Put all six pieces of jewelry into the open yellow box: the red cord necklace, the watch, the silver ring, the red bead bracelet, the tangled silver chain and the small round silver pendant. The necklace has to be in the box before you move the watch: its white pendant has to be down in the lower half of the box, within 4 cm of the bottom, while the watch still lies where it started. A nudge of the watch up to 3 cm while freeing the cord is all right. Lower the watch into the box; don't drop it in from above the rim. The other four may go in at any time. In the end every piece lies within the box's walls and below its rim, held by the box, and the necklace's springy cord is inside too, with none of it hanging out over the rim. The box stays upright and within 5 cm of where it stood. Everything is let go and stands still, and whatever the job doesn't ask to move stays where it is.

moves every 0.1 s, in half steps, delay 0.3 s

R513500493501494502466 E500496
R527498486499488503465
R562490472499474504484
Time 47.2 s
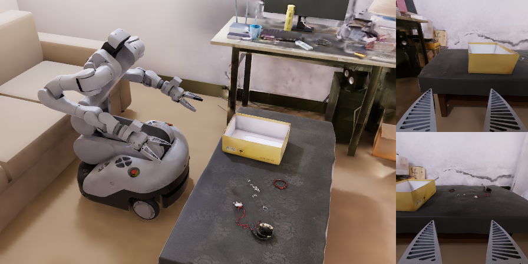C534 R465773612589533469467499406119e320730682 L506778735587538469467499406119e348725772 E500536

R589486462500462506505
R613474454498454505500
R623476446498450507500
R625474439496448508500
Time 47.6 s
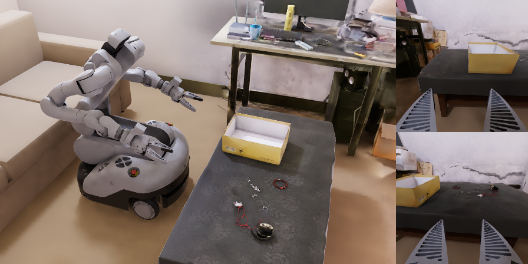C534 R474775607591539484483499401084e329746665 L506778735587538469467499406119e348725772 E500536

R623470435494448506500
R614466428494450508500
R610462427494450508500
R587456422488468519500
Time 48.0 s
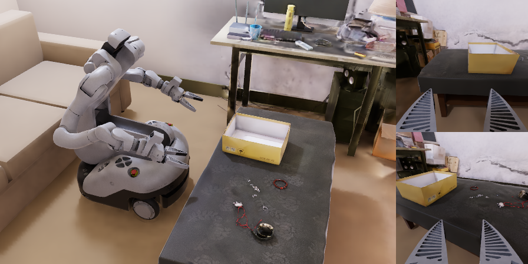C534 R496774597587545518520500402084e355761622 L506778735587538469467499406119e348725772 E500536

R564448424480484528500
R548446437477494536500
R541442435474500539500
R540430433471504538500
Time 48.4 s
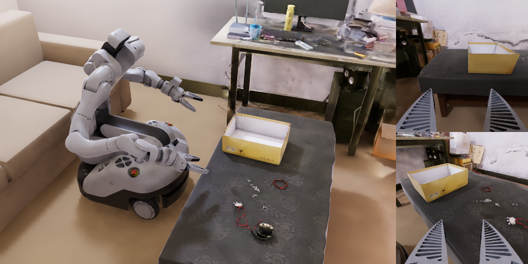C534 R512773588571560538545503411084e381746591 L506778735587538469467499406119e348725772 E500536

R540422428471504538500e641368467
R539420435474504535500e632376483
R539416437475504530500e620370491
R536418451479504520500e590386498
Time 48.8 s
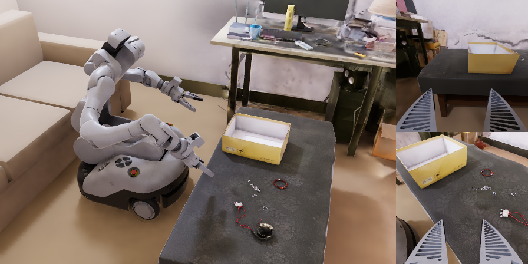C534 R515772581549582529547504412084e402726580 L506778735587538469467499406119e348725772 E500536

R532422459484504510500e559408500
R529434475493502498500
R514470493
R504492499
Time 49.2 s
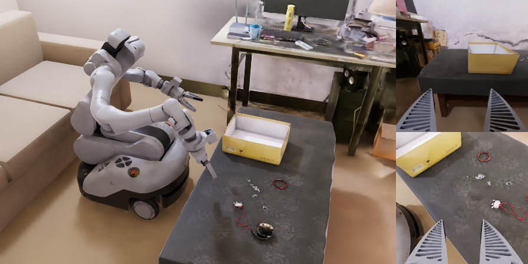C534 R519765573534592518545501411084e416711579 L506778735587538469467499406119e348725772 E500536

hold
hold
hold
hold
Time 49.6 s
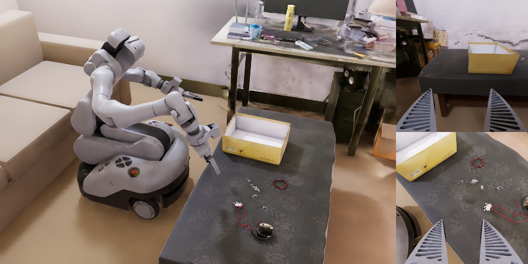C534 R521761573535592518545500411084e420707579 L506778735587538469467499406119e349725771 E500536

B505498504
B510497507
B514495509
B518494509
B520493509
B521492509
B521492509
B521492509
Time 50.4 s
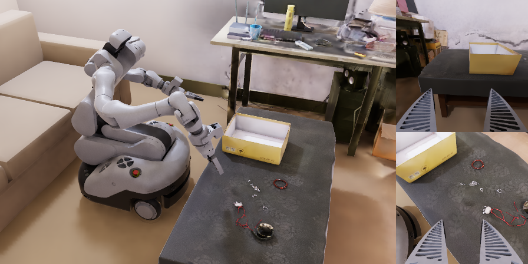C534 R525761573535592519546500411084e424707577 L508778735587538470468499405119e350725769 E500536

B521492510
B521492510
B521492510
B521492509
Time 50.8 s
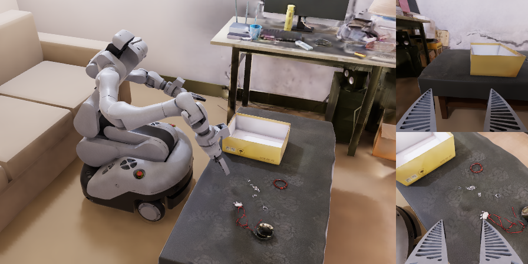C534 R532761572534592519548500412084e430707575 L511778734588538472470499405119e353725765 E500536

B521492509
B521492509
B521492509
B521492510
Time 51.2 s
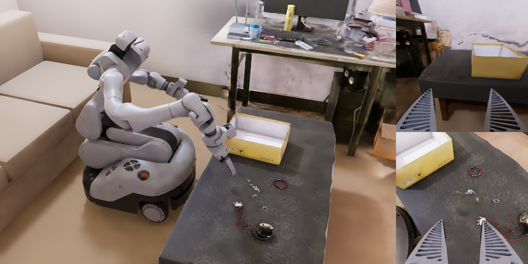C534 R538761571534592520550500413084e437707572 L515778733588538474472499404119e356725761 E500536

B521492509
B520492510
B520492509
B520492509
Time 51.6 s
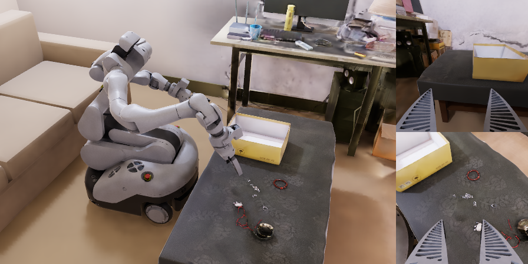C534 R545761571534592521551500414084e443707570 L518778732589538475474499404119e359725757 E500536

B521492509
B521492510
B521492510
B521492510
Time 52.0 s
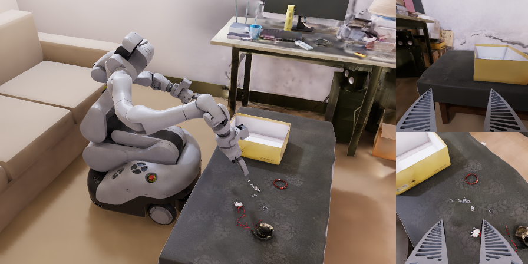C534 R551761571533592521553500415084e450707568 L522778731589538477475499403119e362725753 E500536

B521492509
B521492509
B521492509
B521492509
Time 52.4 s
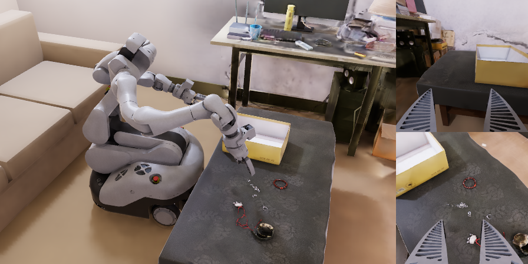C534 R558761571533592522555500416084e457707565 L525778730590538479477499403119e365725750 E500536

B521492510
B521492510
B520492510
B520492509
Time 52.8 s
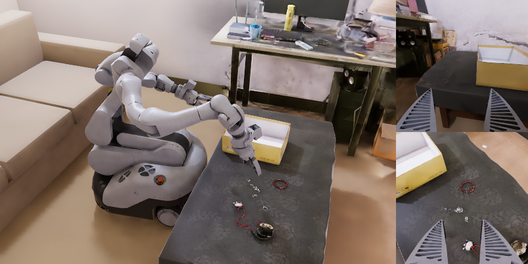C534 R565761570532592522556500417084e464707563 L529778730590538480479499402119e368725746 E500536

B520492509
B521492509
B521492509
B521492509
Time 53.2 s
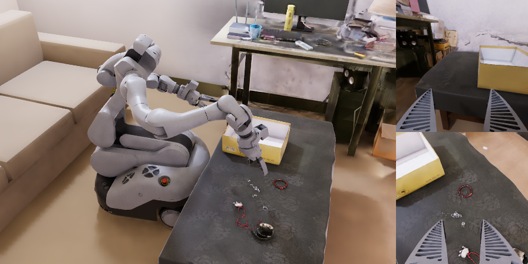C534 R571761570532592523558500418084e470707562 L533778729591538482481499402119e371725742 E500536

B521492509
B521492510
B521492510
B520492510
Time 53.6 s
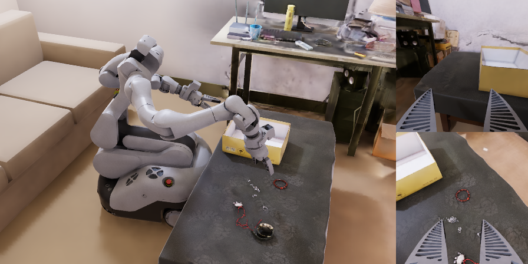C534 R578761571531592524559500419084e477707560 L536778728591538484483499401119e375725739 E500536

B520492510
B520492509
B516493506
B511495504
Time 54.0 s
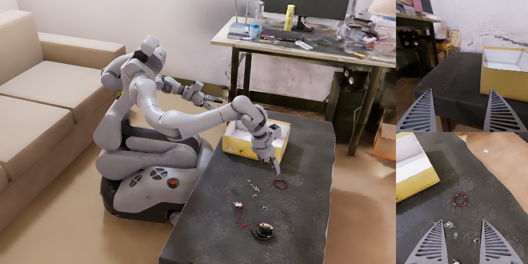C534 R585761571531592524561500421084e484707558 L540778728591538486485499401119e378725735 E500536

B507496502
hold
hold
hold
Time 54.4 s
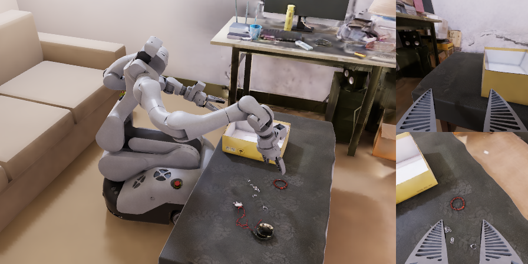C534 R589761571531592525562500421084e488707557 L542778727591538487486499401119e381725733 E500536

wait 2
R507512509496498503500
R513522518495498505500
R529544544492494511500
R541564561486492518500
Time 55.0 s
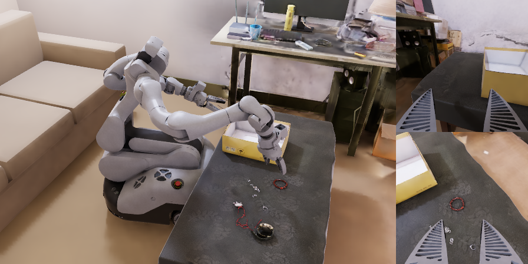C534 R590762571530592524562500422084e491707559 L543778727591538487486499401119e381725732 E500536

R551574578483488521500e596482593
R558570581482486519500e598484621
R549560564489490510500
R531562548495494505500
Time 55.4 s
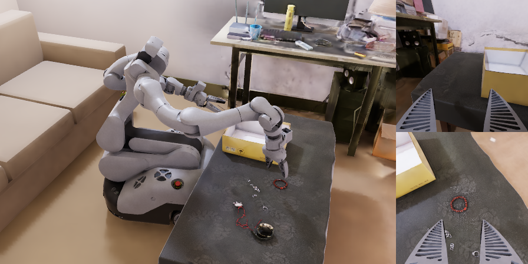C534 R595777580516597515565501424084e502707569 L543778727591538487486499401119e381725732 E500536

R507558519
R497546508e501508506
R496524501e497500494
R504498501
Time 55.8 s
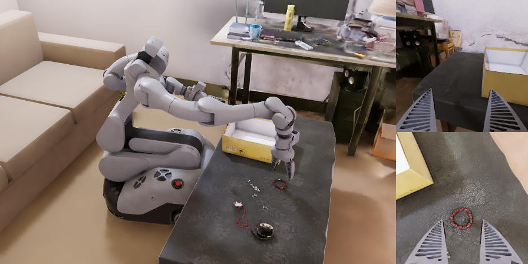C534 R603788589511599511569500428084e513707584 L542778728591538487487499401119e381725732 E500536

R505496505
R503498504
R503498504
R503498504
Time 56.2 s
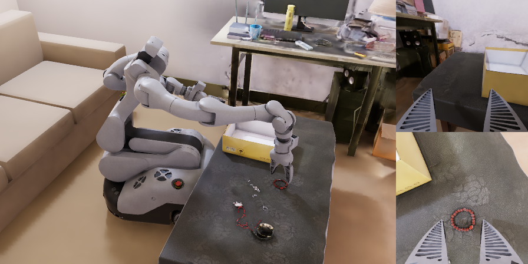C534 R602791589510599510569500428084e513708585 L542778728591538487487499401119e381725732 E500536

hold
hold
hold
R502506502
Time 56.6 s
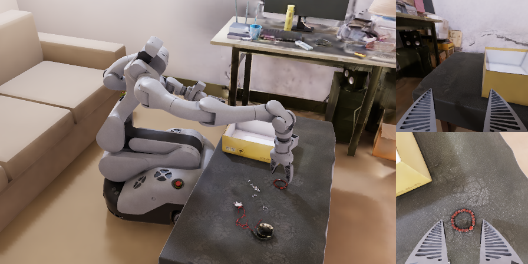C534 R602791589511599510569500428084e514708585 L542778728591538487487499401119e381725732 E500536

R506512503
R506518503
R503522504e503500506
R500520502e500498498
R504508499
R502508502
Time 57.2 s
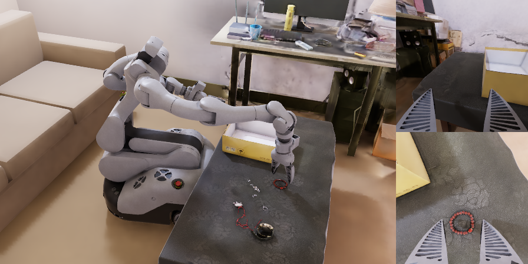C534 R603794590510599511569501428084e514709587 L542778728591538487487499401119e381725732 E500536

R498514500
R496518501
R494520503
R495518505
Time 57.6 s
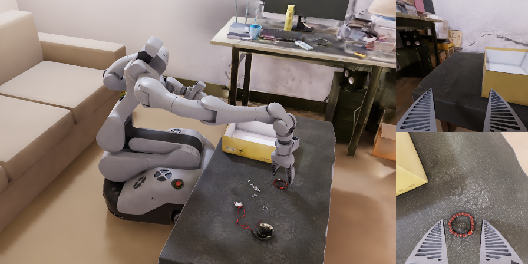C534 R604795590511599510569499428084e514709587 L542778728591538487487499401119e381725732 E500536

R497518505e497498494
R497516505e499496494
R506502497
R502502500
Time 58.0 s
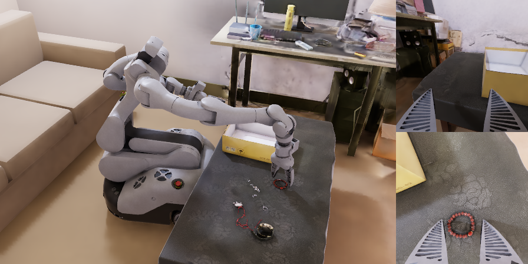C534 R603799590510599511569501428084e514709588 L542778728591538487487499401119e381725732 E500536

R498508500
R496510503
R496510503
R496510503
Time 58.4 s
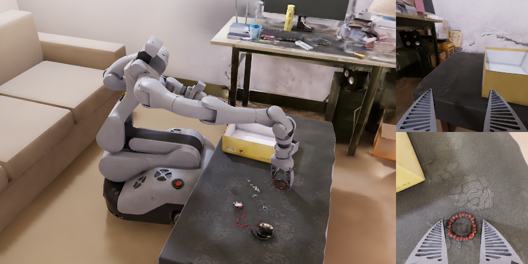C534 R604799590511599510569500428084e515709588 L542778728591538487487499401119e381725732 E500536

R496510503
R494510503e497498492
R494508503e497496492
hold
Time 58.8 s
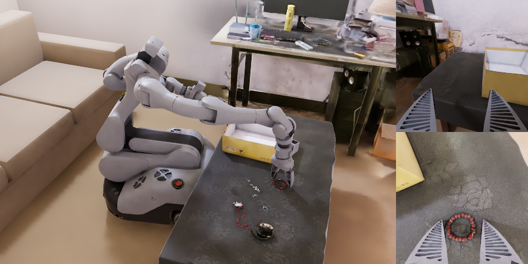C534 R605800590512599510569499428084e515709588 L542778728591538487487499401119e381725732 E500536

hold
hold
hold
hold
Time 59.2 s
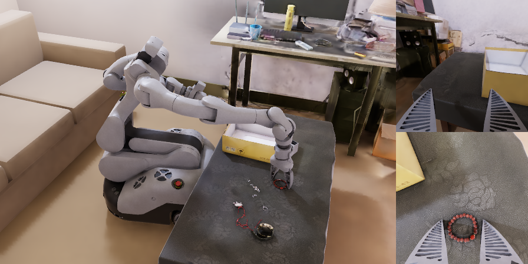C534 R604801590511599511569500428084e515709588 L542778728591538487487499401119e381725732 E500536

hold
hold
hold
R500500500500500500460
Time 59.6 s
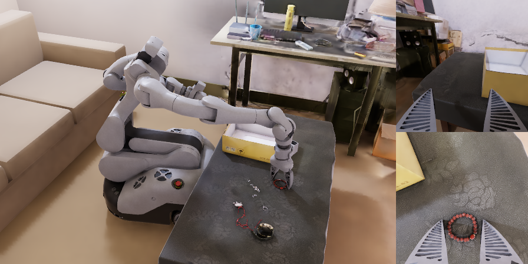C534 R604801590511599510569500428084e515709588 L542778728591538487487499401119e381725732 E500536

R500500498500500500460
R498502498500500500460
R498502500500500500460
R498502500500500500460
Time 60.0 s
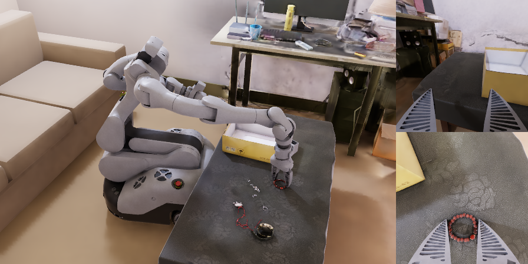C534 R604800590511599511569500428060e515709588 L542778728591538487487499401119e381725732 E500536

R498502498500500500460
hold
hold
hold
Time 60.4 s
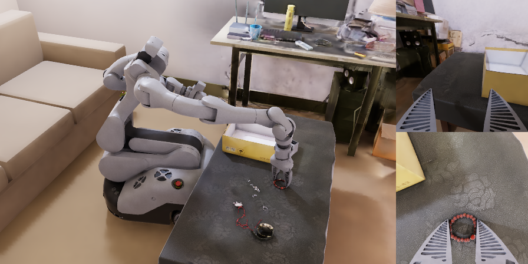C534 R604800590511599511570500428058e514708587 L542778728591538487487499401119e381725732 E500536

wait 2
R498484500504494497490
R498466502505490495490
R489426524503482495490
R480396547502476498490
R468382565498474500490
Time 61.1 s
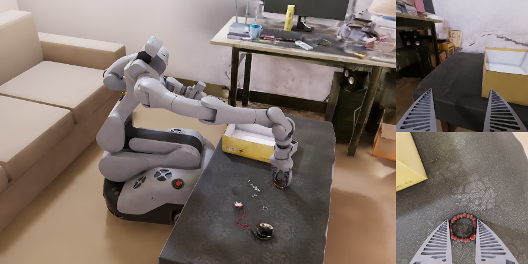C534 R603798590512598513572500431058e513705584 L542778728591538487487499401119e381725732 E500536

R465382571494476503490
R460396588492474503490
R457412601492474501490
R447446616492476501490e507436521
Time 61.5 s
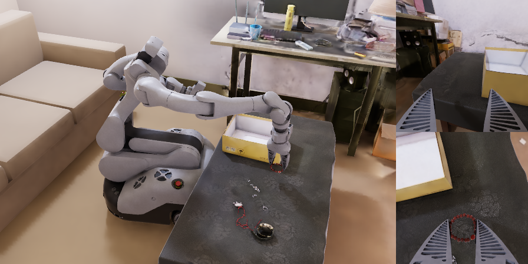C534 R597777604508599515583502445058e511694579 L542778728591538487487499401119e381725732 E500536

R440472625492478501490e511446533
R441482629492476501490
R439490631492476501490
R438500634492478501490
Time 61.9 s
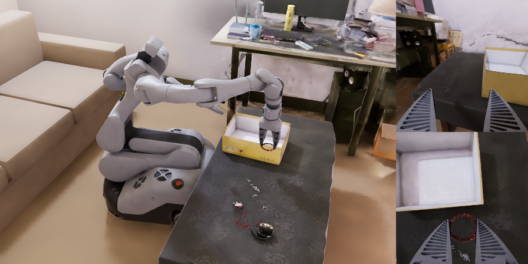C534 R586766626505599511591500459058e513683583 L542778728591538487487499401119e381725732 E500536

R436506634492478503490
R444544609494482503490e523506565
R455580585496486503490e519530552
R473606540496492503490
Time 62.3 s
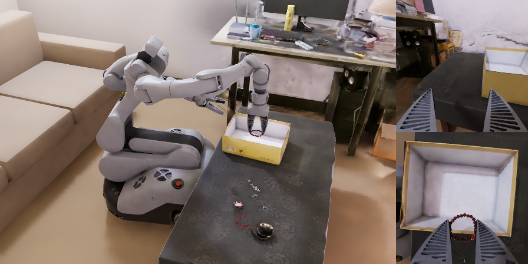C534 R575765652503600507597499474058e517680593 L542778728591538487487499401119e381725732 E500536

R480620517
R485614506
R487604506
R495574505
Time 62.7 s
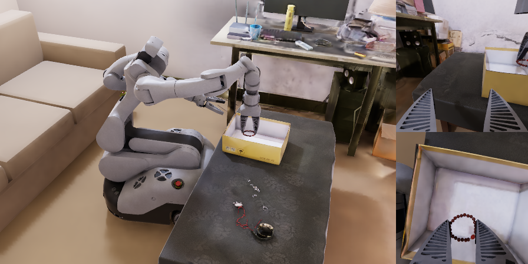C534 R571782663503600505598498480058e520687601 L542778728591538487487499401119e381725732 E500536

R496550503e500512502
R498526500e500496502
R505502503
R503496504
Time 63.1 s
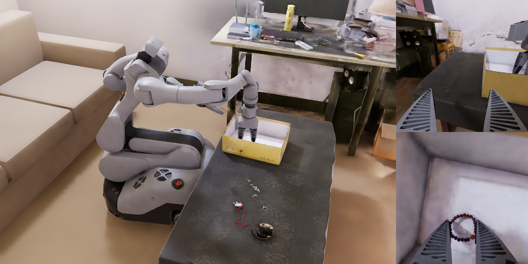C534 R568798663500600505598501480058e520697602 L542778728591538487487499401119e381725732 E500536

hold
hold
hold
R500498500500500500519
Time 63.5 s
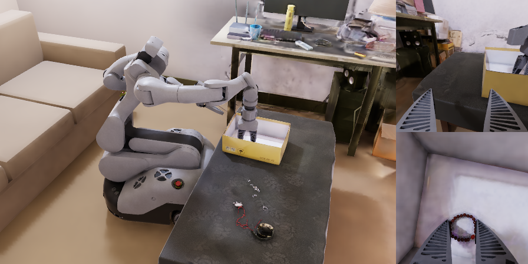C534 R569799663501600505598500480058e520696602 L542778728591538487487499401119e381725732 E500536

R500500500500500500519
R500500500500500500518
hold
hold
hold
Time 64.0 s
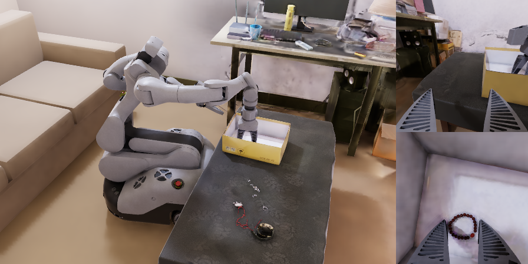C534 R569799663501600505598500480075e520696602 L542778728591538487487499401119e381725732 E500536

hold
R500484502
R500466500
R500424500
R502394498
R508370487
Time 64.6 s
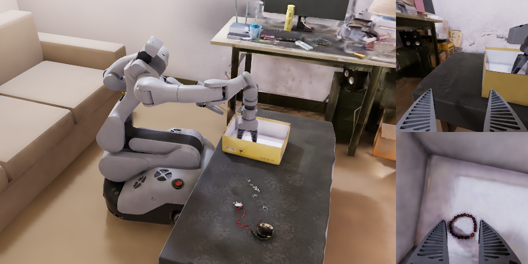C534 R569796664501600505598500480076e520693602 L542778728591538487487499401119e381725732 E500536

R509364477e480390487
R513394432498492498500e468398456
R520420394497480496500
R520456368495478497500
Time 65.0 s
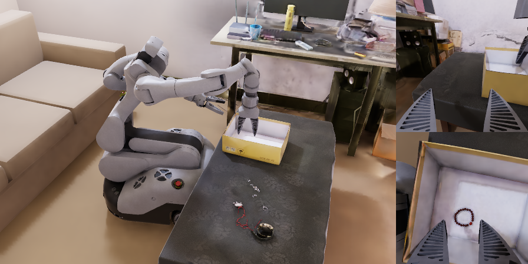C534 R568774662499600505598502480076e518680599 L542778728591538487487499401119e381725732 E500536

R516480365495478497500
R514502363496478499500
R512510363496478499500
R510528365496474499500
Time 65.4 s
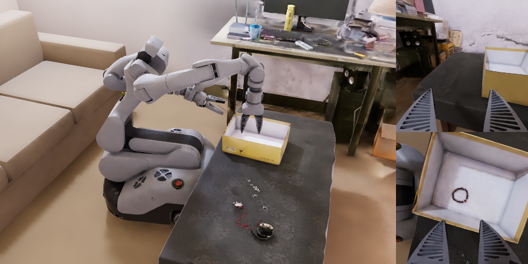C534 R570765638500600502600501495076e510668586 L542778728591538487487499401119e381725732 E500536

R509544372498470498500
R505558376498468500500
R504568378498470500500e466530454
R500574381496470503500e473532463
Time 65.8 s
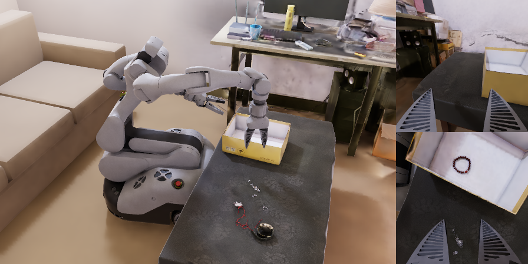C534 R572770611501600499599499514076e501670572 L542778728591538487487499401119e381725732 E500536

R506568384496470501500
R503570415500474502500
R494572442505476503500
R492558469505482505500
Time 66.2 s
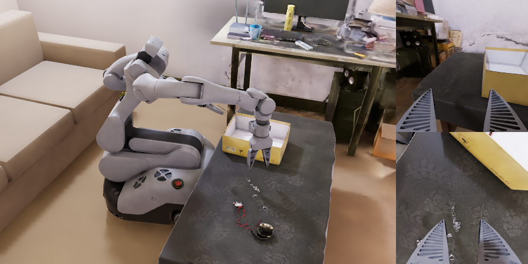C534 R575782588502600497593499536076e496676563 L542778728591538487487499401119e381725732 E500536

R490544483505490505500
R495526491e507504505
R497514494e505496505
R499502496
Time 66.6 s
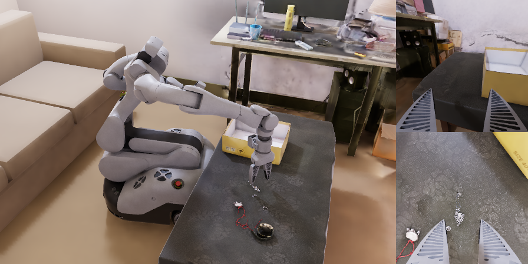C534 R574792581500600501588500547076e495682561 L543778728591538487487499401119e381725732 E500536

hold
hold
hold
hold
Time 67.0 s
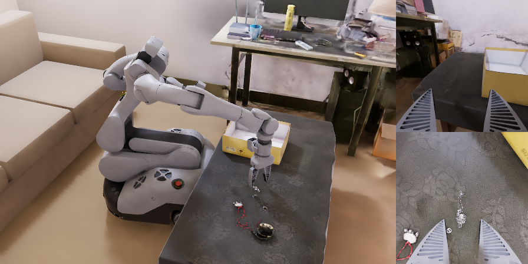C534 R574794580500600501588500548076e496683562 L543778728591538487487499401119e381725732 E500536

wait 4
R496508503500500500468
R493516505500500500468
R491522505500500500486
R492522501498500500505
R494522497
R493524495
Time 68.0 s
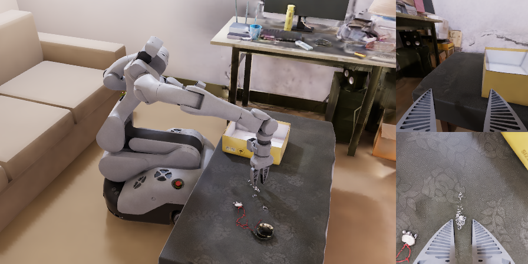C534 R573795582500600501588499548042e496683562 L543778728591538487487499401119e381725732 E500536

R493522495
R493518495e507496507
R495516495e507494507
R504506499
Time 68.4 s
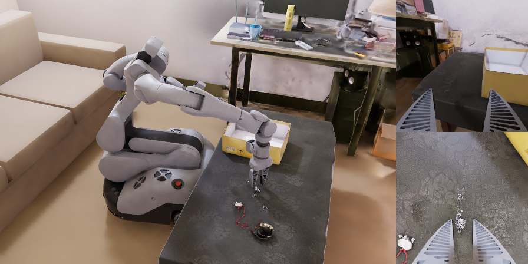C534 R573798582500600501588499548043e496683562 L543778728591538487487499401119e381725732 E500536

R502502502
R498504500
R498506500
R496506501
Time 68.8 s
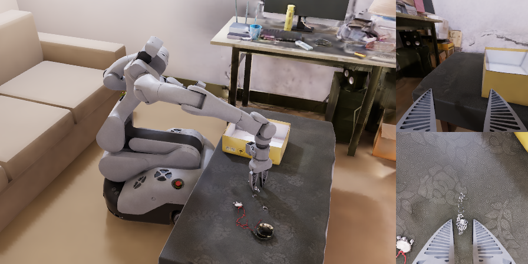C534 R573800581500600500588500548043e496683562 L543778728591538487487499401119e381725732 E500536

R496504501
R496504501
R496504501
R496504501
R498504500
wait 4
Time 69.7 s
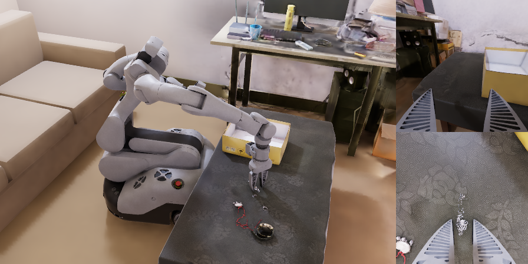C534 R572801581500600500588500548043e497683563 L543778728591538487487499401119e381725732 E500536

R500500500500500500460
R500500500500500500460
R502498500500500500476
R502498500500500500477
R500500500500500500477
